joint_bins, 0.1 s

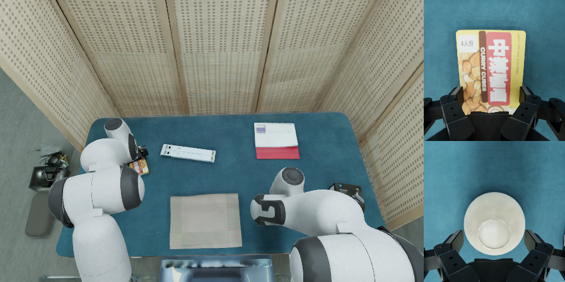R joints -11 0 11 -163 0 163 134, 363 -252 72, 0 0 -100, 0 100 0, 85. L joints 4 38 9 -110 -10 147 132, 603 384 18, 0 0 -100, -37 93 0, 70. Camera 50 -13 1170, 50 2 -87, 0 -100 -2

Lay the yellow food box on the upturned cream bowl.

128 126 128 128 129 126 127 255 128 128 128 128 128 128 128 90
